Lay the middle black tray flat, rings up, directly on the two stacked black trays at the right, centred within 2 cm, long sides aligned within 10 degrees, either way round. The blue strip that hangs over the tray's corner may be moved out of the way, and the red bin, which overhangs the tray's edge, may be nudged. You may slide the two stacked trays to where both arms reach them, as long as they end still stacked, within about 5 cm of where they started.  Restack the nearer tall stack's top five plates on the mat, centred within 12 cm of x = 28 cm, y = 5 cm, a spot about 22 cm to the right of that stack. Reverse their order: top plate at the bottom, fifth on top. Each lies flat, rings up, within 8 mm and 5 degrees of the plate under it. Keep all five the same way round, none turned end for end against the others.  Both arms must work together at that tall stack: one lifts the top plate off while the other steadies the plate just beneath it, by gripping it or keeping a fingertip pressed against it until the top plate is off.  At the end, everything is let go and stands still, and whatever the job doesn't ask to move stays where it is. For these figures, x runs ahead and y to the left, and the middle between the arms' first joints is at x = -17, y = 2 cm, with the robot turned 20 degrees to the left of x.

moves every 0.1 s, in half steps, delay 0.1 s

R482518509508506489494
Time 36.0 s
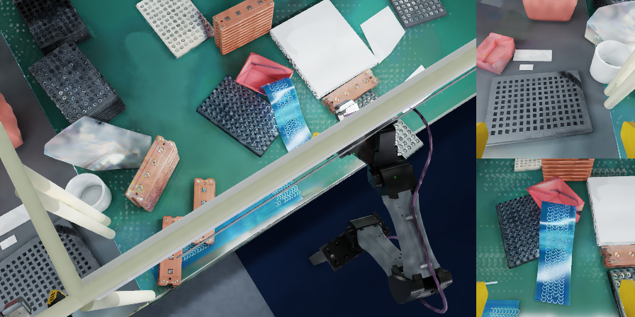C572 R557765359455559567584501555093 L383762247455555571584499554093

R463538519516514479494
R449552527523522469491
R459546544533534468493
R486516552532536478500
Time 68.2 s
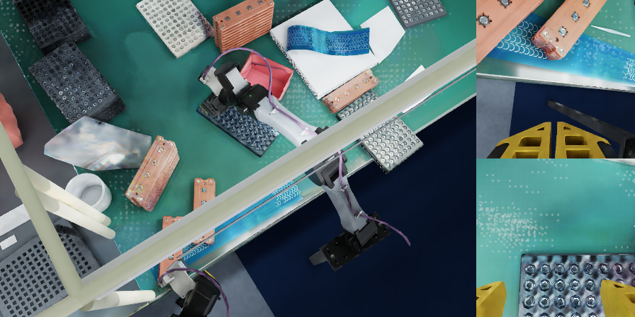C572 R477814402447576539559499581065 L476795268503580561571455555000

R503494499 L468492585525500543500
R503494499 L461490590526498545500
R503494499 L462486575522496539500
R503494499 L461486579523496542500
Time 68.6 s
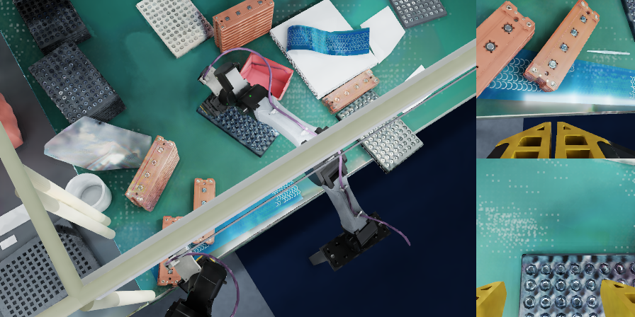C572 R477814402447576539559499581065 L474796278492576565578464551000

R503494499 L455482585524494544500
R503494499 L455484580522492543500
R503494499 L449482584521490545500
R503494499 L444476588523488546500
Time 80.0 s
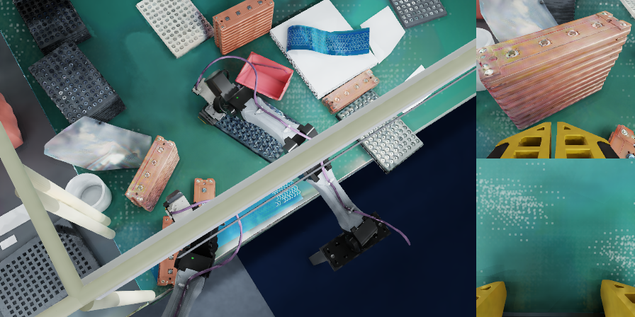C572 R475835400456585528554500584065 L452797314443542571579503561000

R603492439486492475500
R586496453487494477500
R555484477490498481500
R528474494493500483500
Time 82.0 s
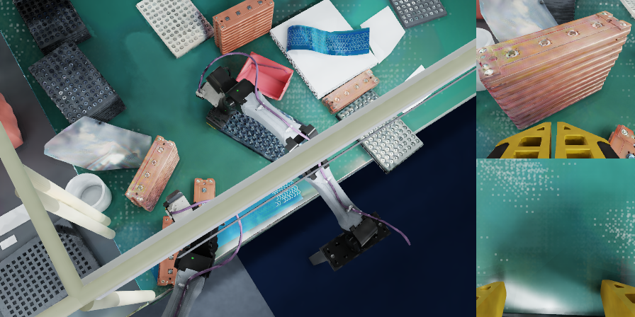C572 R481835395469594515550503587065 L452797314443542571579503561000

R500504509505504498500
R500504509
R500502509
R500502509
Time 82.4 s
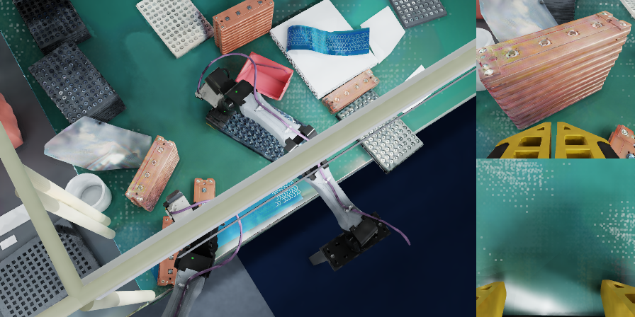C572 R481835396470594517550500587065 L452797314443542571579503561000

R499502506
hold
hold
hold
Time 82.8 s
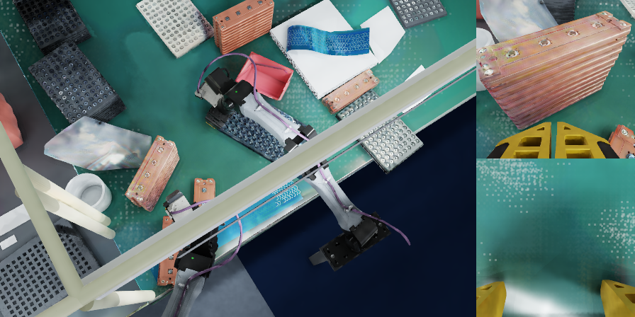C572 R481835396470594518551500586065 L452797314443542571579503561000

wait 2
R506500494497498496500
R513496489495498493500
R522494484492498489500
R530490477490496485500
R540486471489496483500
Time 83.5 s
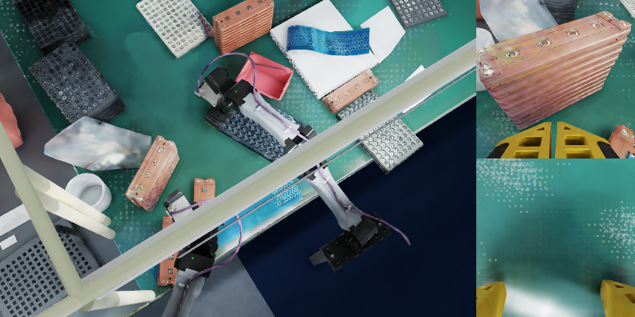C572 R481835397470594518551500586065 L452797314443542571579503561000

R550482465486494479500
R565478458483494473500
R582474453480492469500
R596472451479494466500
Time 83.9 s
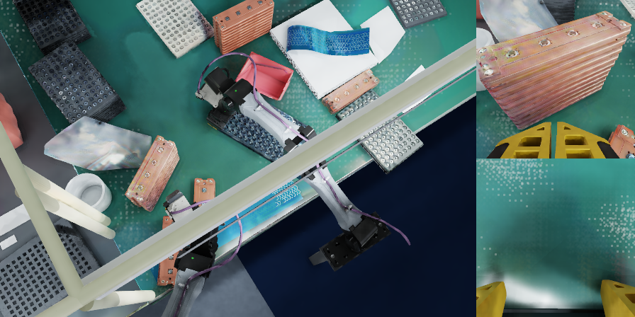C572 R483835395475596515550500587065 L452797314443542571579503561000

R612468451479494466500
R636468443477498463500
R653470438478502461500
R652470440478512465500
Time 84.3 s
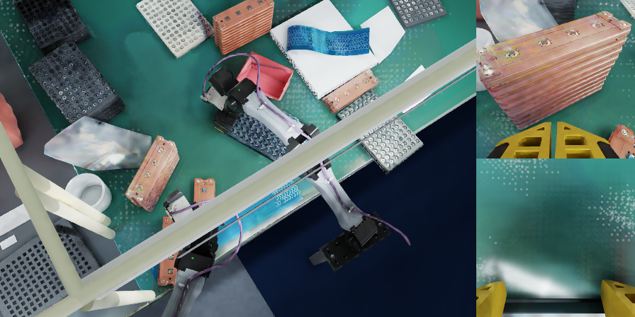C572 R493835390483598509549501587065 L452797314443542571579503561000

R646468446482520470500
R639466451485530476500
R634466453488536480500
R624466457491536484500
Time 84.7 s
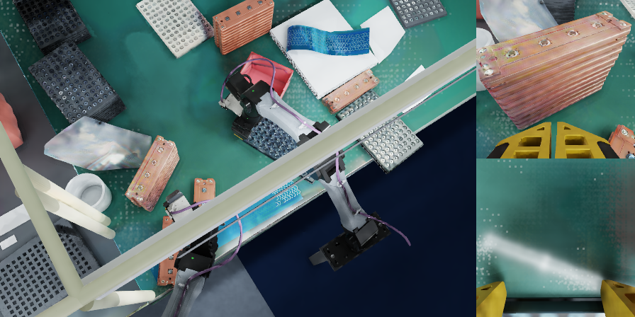C572 R508835385492600504555501583066 L452797314443542571579503561000

R619466459493534487500
R606466461494528490500
R596464465496520491500
R570464474497512494500
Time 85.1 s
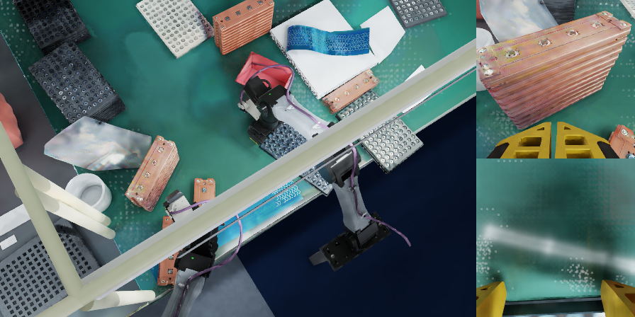C572 R521835380496600502566501575066 L452797314443542571579503561000

R552464478497508494500
R543436480496518500500
R541408479495528509500
R555394468493540517500
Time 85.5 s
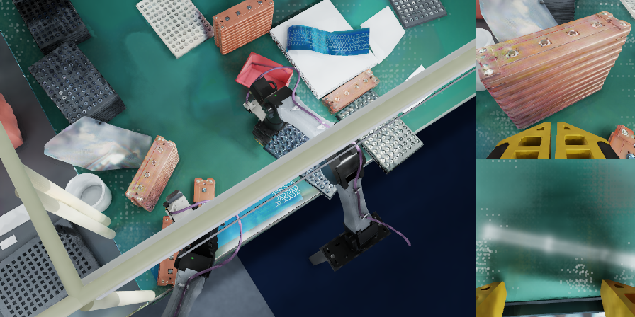C572 R525835380496600502569501572066 L452797314443542571579503561000

R564384457496544525500
R568390443497546532500
R562398442499546536500
R554410449504546540500
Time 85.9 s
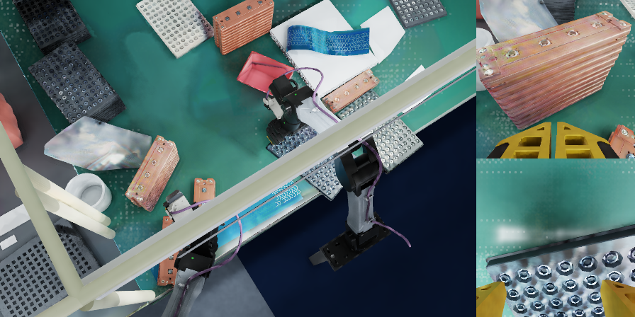C572 R536827374491600499583509555066 L452797314443542571579503561000

R548416457507546542500
R544422460509546543500
R543424462511546544500
R544428460511544544500
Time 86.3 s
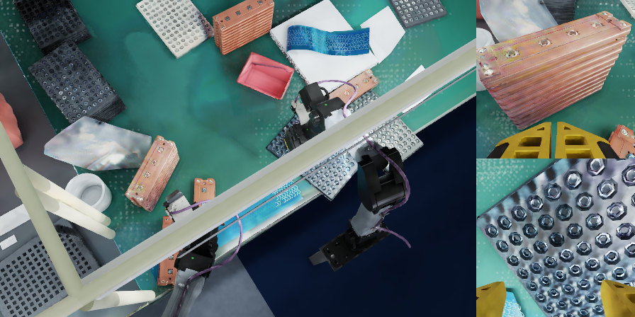C572 R548822366478598500592521532066 L452797314443542571579503561000

R544434460512542545500
R545442458512542545500
R546448456513542543500
R546454456513540543500
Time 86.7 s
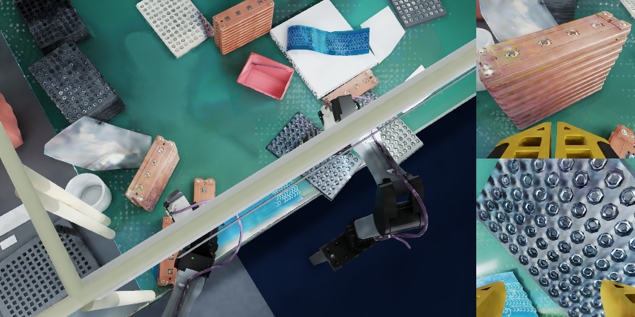C572 R559818359465593508593535507066 L452797314443542571579503561000

R545458458514540541500
R545464458514538541500
R546470456514536541500
R547474455515536540500
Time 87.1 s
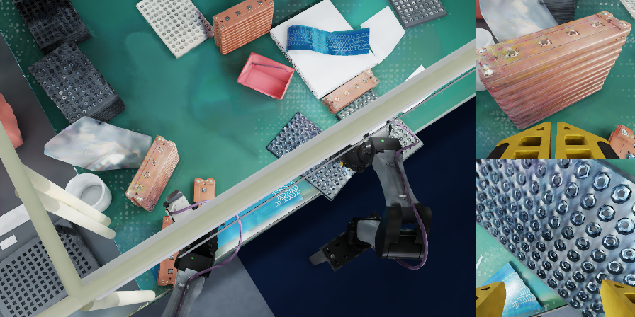C572 R570818351454587519586549483066 L452797314443542571579503561000

R545476454516532538500
R519472465519516528500
R512474465518512525500
R507474465517508523500
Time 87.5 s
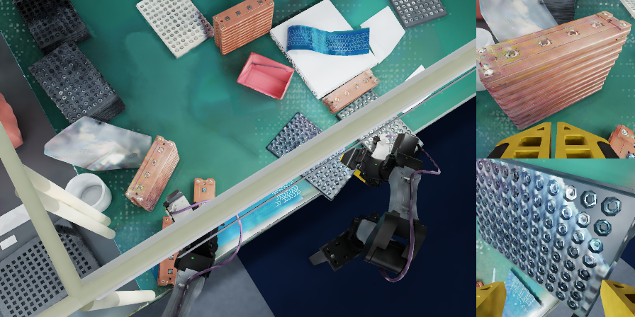C572 R581819347449580532572560464066 L452797314443542571579503561000

R515478463515514524500
R503476470516506517500
R487486477516502517500
R480492483514500516500
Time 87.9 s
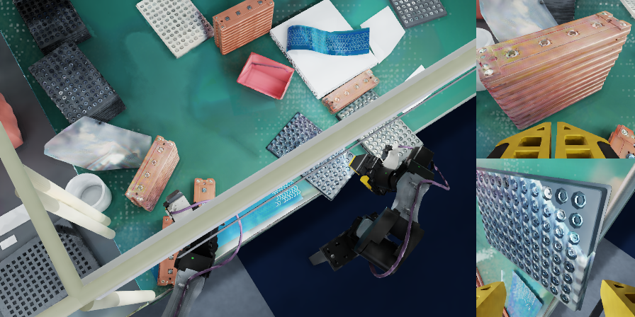C572 R586820343447576538563565458066 L452797314443542571579503561000

R482496486512502516500
R486494493514504512500
R490492497518504509500
R493492501519504508500
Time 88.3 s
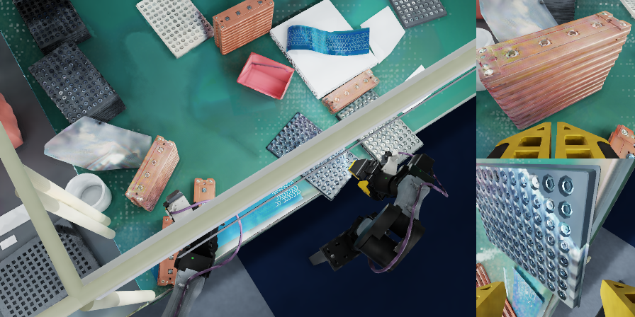C572 R586823340444573539557568455066 L452797314443542571579503561000

R494492503519506508500
R493490505520504506500
R492486507518502505500
R494480508519500503500
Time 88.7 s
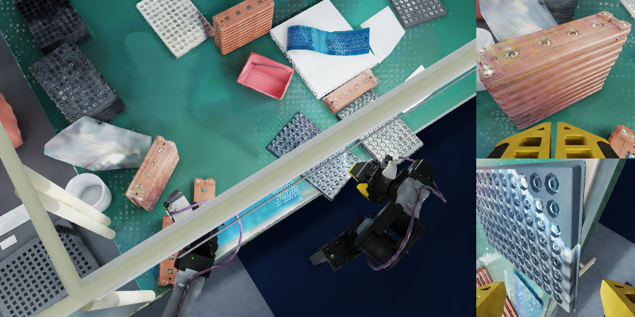C572 R586826339443571541554570453066 L452797314443542571579503561000

R492478507517498502500
R492476507517498502500
R490478506517498502500
R490478506517498502500
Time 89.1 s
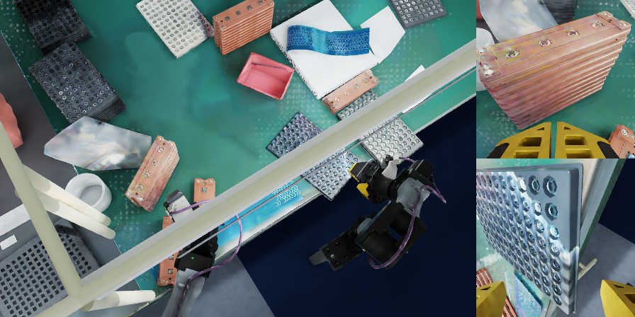C572 R586825340443571542553571453066 L452797314443542571579503561000

R491478504515498501500
R494482503512498499500
R496490500506500501500
R495496497
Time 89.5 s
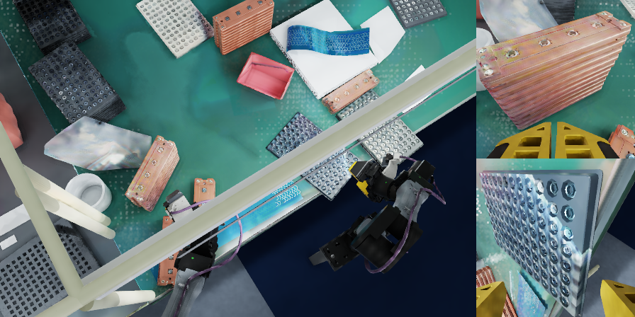C572 R586823341443568547554574459066 L452797314443542571579503561000

R496500495
R497500496
R497500496
hold
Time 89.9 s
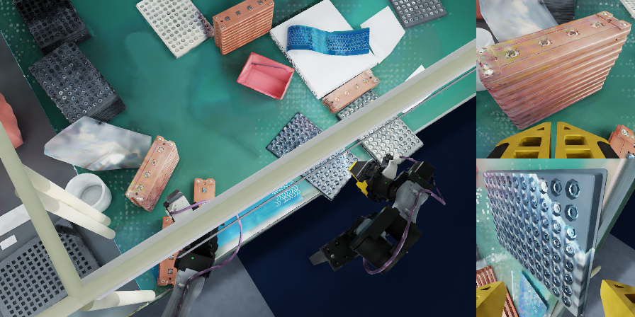C572 R585823341443567547553574459066 L452797314443542571579503561000

hold
hold
hold
R488520501
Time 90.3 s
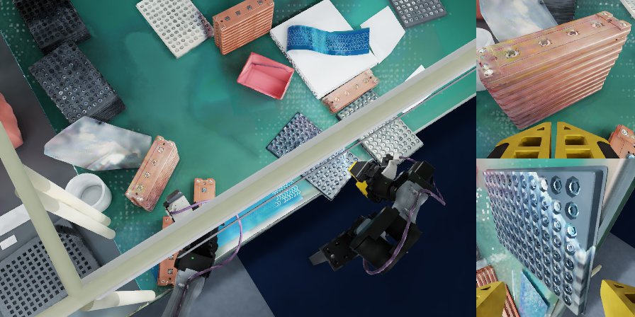C572 R585823340442567547553574459066 L452797314443542571579503561000

R478536504498502499500
R470546514
R477542531505506496500
R486534547508508493500
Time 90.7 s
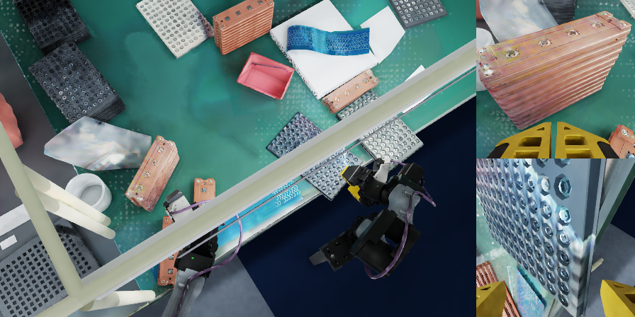C572 R578829338439567543551574456066 L452797314443542571579503561000

R488528557510510494500
R495496556514508496500
R502470551514510499500
R512444542519510503479
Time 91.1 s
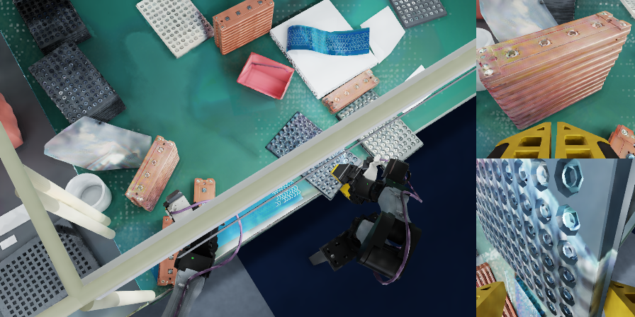C572 R574832341439566544549575455066 L452797314443542571579503561000

R510424537523506508479
R504404536527502517474
R501386541533502522485
R494392533535500528475
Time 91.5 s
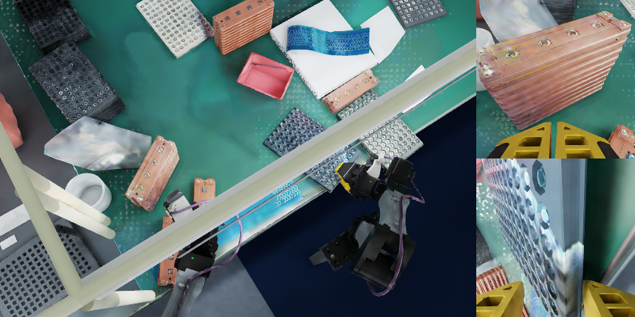C572 R574824344438561550545580459035 L452797314443542571579503561000

R489400526535498532482
R491426522525498525477
R498444521519498515485
R503460520514498507491
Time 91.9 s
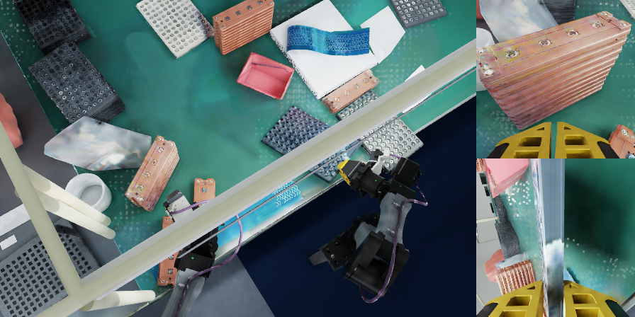C572 R573814345431546556534589469010 L452797314443542571579503561000

R506468519512498504491
R506470519511500501491
R500444525511502501491
R496422529512506504492
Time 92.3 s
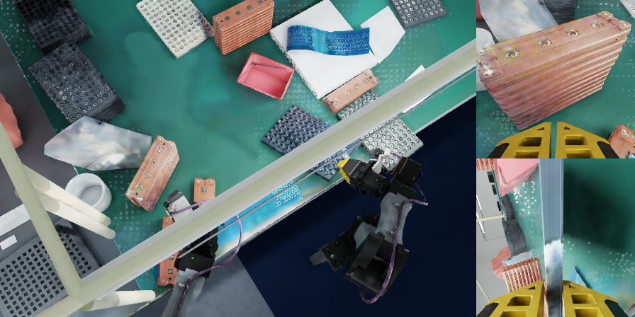C572 R572811346430542557531590471008 L452797314443542571579503561000

R489400533513510505493
R484392535511512508494
R515396544513518509494
R548400555516526508494
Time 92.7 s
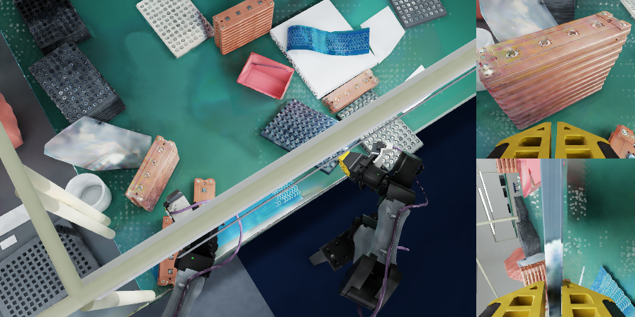C572 R569799348430537560526593473007 L452797314443542571579503561000

R580432554518528505494
R591456546519522503494
R587478537520514501494
R584486529522508498494
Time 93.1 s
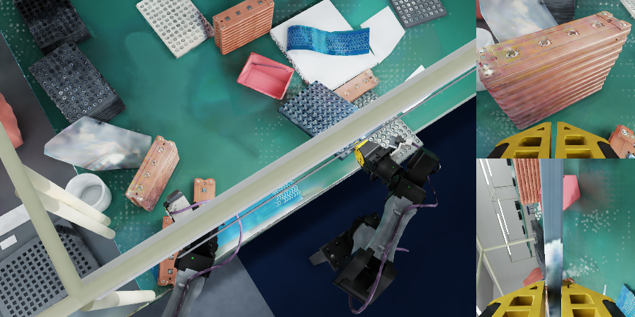C572 R583792356440533573514594469007 L452797314443542571579503561000

R579486522525504495494
R574482519527500492494
R573488516525496491494
R575494513523494492494
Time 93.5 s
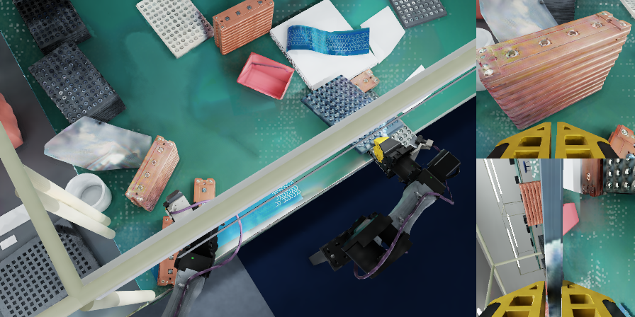C572 R596793359444530577510595471007 L452797314443542571579503561000

R568498509522494493494
R565502505520494492494
R563504501519494494494
R560502502518494496494
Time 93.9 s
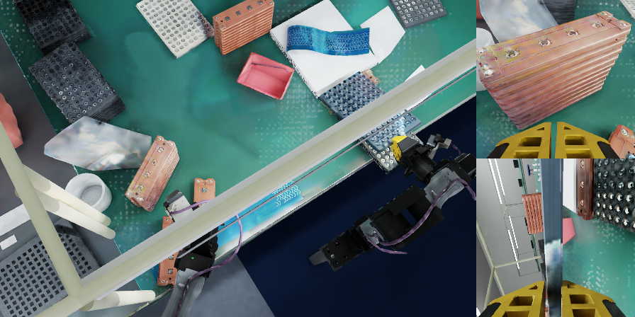C572 R609796361445528579512596474007 L452797314443542571579503561000

R563504501517496498494
R563506501516496499494
R558504501512498502494
R547512498512498504494
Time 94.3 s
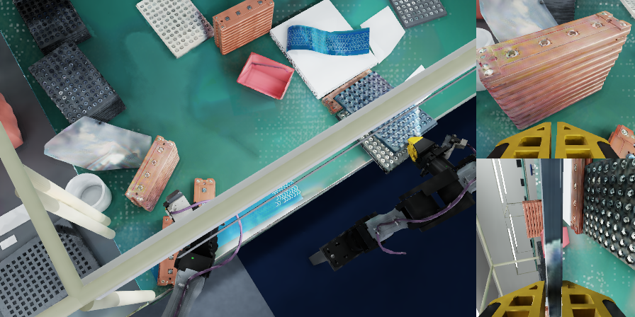C572 R622799361445526579514597478007 L452797314443542571579503561000

R530516491509498505494
R524520490506498506494
R516516491504500505494
R509516491
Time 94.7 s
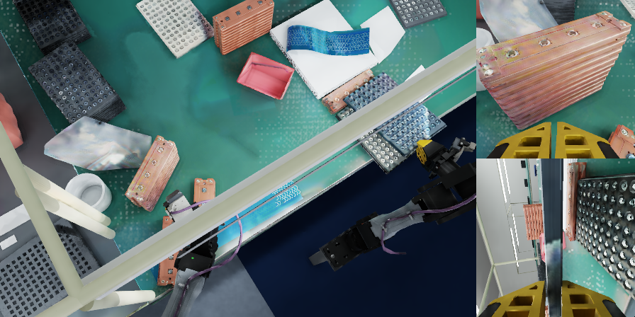C572 R629803361444523580514597482007 L452797314443542571579503561000

R503516490
R500518491501498507494
R500520491498498508494
R498518490498498508494
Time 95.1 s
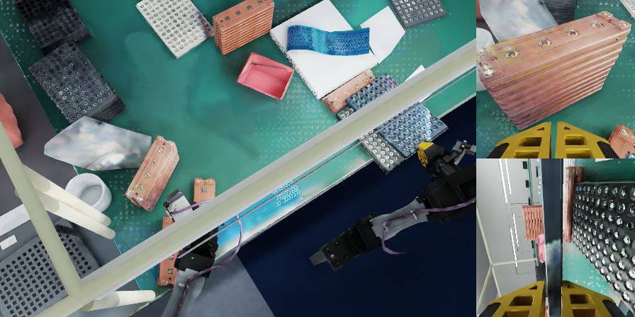C572 R630806360445522580515597484007 L452797314443542571579503561000

R498516490499498506494
R498516490497498505494
R496514491496498507494
R495510493496498507494
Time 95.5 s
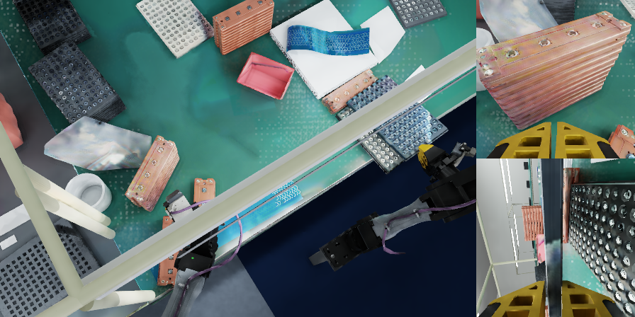C572 R631807359445521581515598485007 L452797314443542571579503561000

R494508494496496507494
R492508494496496507494
R492508494495498509494
R492506494495498509494
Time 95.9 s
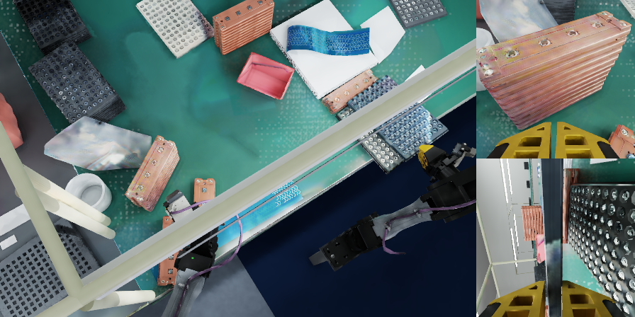C572 R631808359445521581516598485007 L452797314443542571579503561000

R494504494494498506494
R494504494495498504494
R495502497
hold
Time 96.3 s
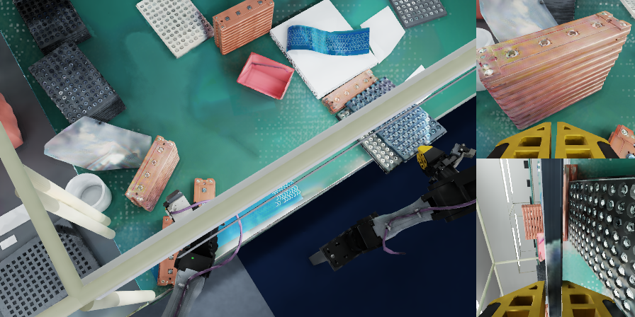C572 R631808358444521580513598484007 L452797314443542571579503561000

hold
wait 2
R491510484501502503494
R481520467501504503494
R476532460503506504494
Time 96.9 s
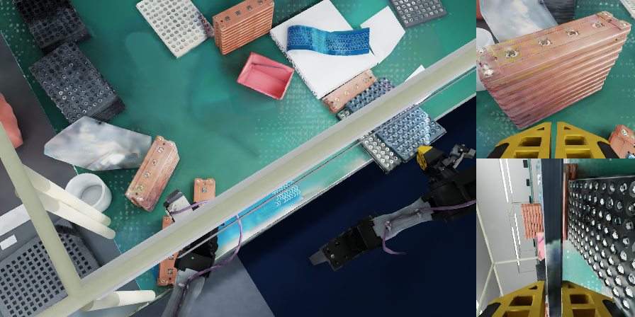C572 R630809357445521581513598484007 L452797314443542571579503561000

R472540463
R480542478
R488544489503498499494
R494546494506498497494
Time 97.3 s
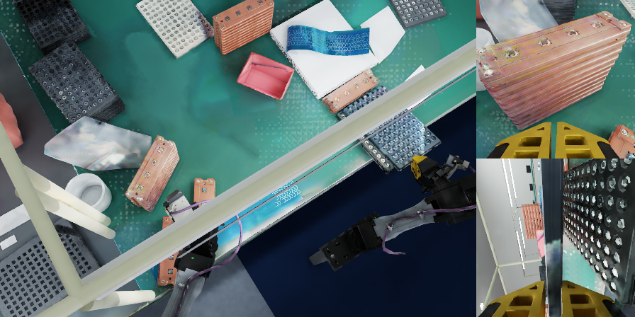C572 R628813352446519582509598483007 L452797314443542571579503561000

R496548495508498498494
R496548495511500497494
R497546496513500498494
R497548496511500501494
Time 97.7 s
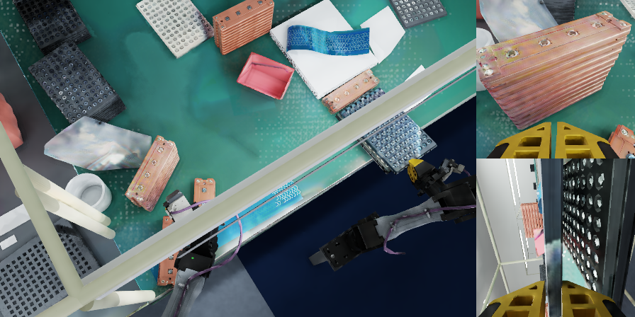C572 R627820352446515583507599487007 L452797314443542571579503561000

R499548497511498501494
R500536500499498493514
R497524501486496484511
R496516503477496479522
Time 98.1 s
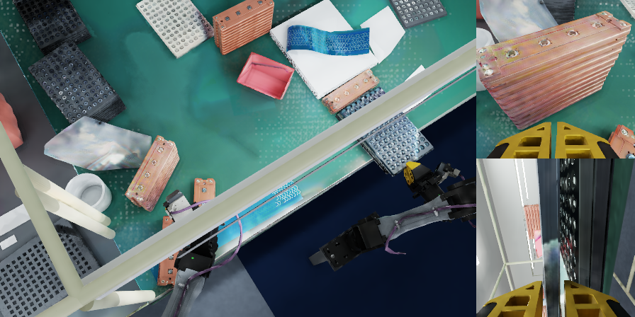C572 R627825351447511584504599490015 L452797314443542571579503561000

R495508502473494474515
R504510493475494478514
R508516481477494483506
R513508471476496485510
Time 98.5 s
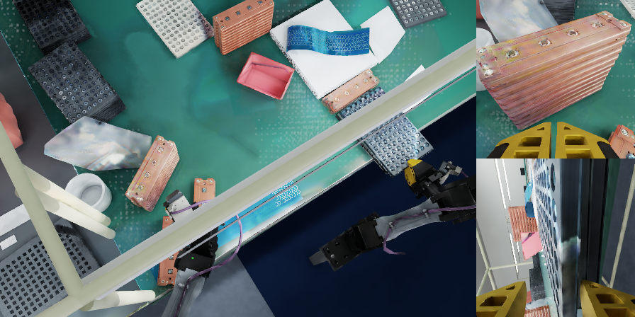C572 R628825351448523582512597481036 L452797314443542571579503561000

R518490462474496481507
R521464464479498480500
R519448469486496484500
R511436479490496493500
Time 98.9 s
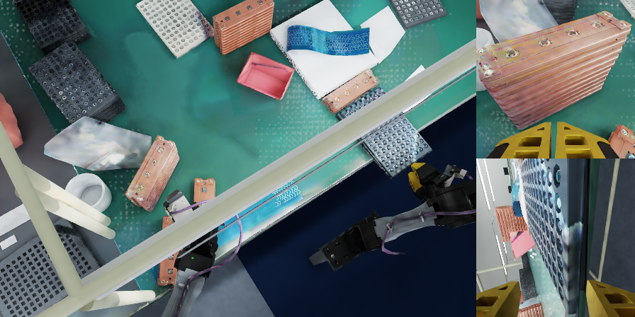C572 R631823347449533580518594472044 L452797314443542571579503561000

R504428484493496496500
R497420489494494494500
R495414493497494494500
R495438493497496494500
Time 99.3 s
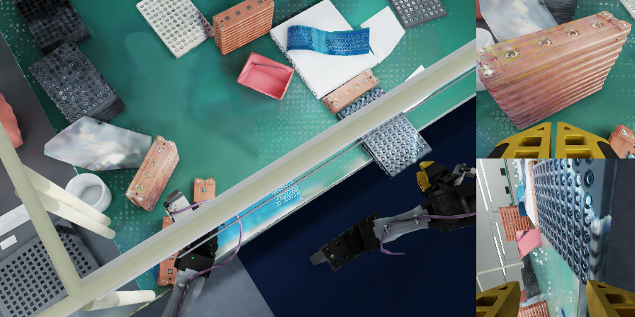C572 R633813345450535579518594470044 L452797314443542571579503561000

R492464494496496495500
R492484494496496495500
R496490495497496494500
R498492495498496492500
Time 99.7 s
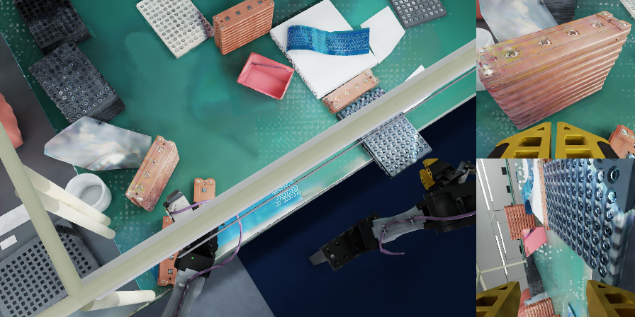C572 R632808345449535579517594470044 L452797314443542571579503561000

R500494496498496492500
R499494497498496492500
R501494498499498493500
hold
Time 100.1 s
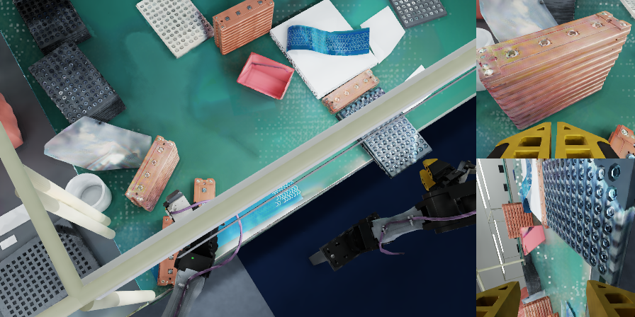C572 R632807344449537577520593469044 L452797314443542571579503561000

hold
hold
hold
R493478517504496493505
R485454533508494484505
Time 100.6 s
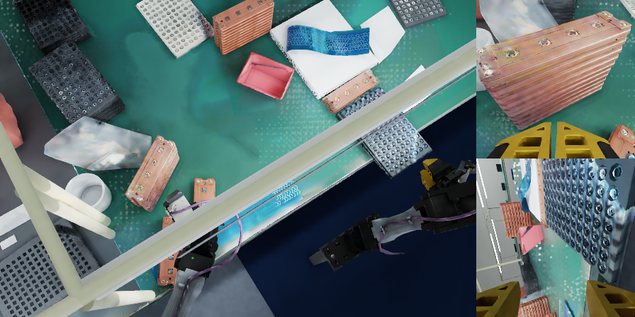C572 R632806344449538577521593469045 L452797314443542571579503561000

R483446536509494482500
R477436547512492482506
R481436553514492482506
R477432560518492483500
